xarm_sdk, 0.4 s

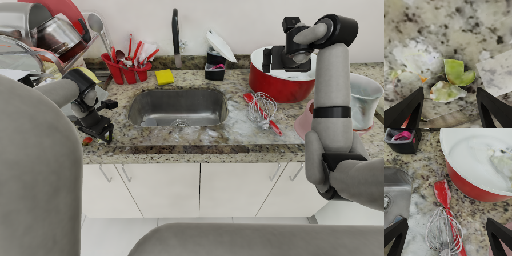R 643 -200 225, 72 1 -69, 1 -100 0, 86. L 511 402 19, 5 -3 -100, -40 -92 1, 58. Base. Camera 65 59 532, 70 3 -72, 2 -100 -2
right.set_servo_cartesian([643.2, -199.8, 224.6, -179.8, -46.3, 0.4])
right.set_gripper_position(815)
left.set_servo_cartesian([511.0, 402.2, 19.0, 179.7, -3.2, -23.4])
left.set_gripper_position(544)
base.move(0.0, 0.0, 0.0)

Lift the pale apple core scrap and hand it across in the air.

right.set_servo_cartesian([643.4, -199.5, 224.8, -179.8, -46.3, 0.4])
left.set_servo_cartesian([510.9, 400.8, 12.3, 179.6, -3.1, -23.7])
left.set_gripper_position(486)
base.move(-0.3, -0.2, 0.0)
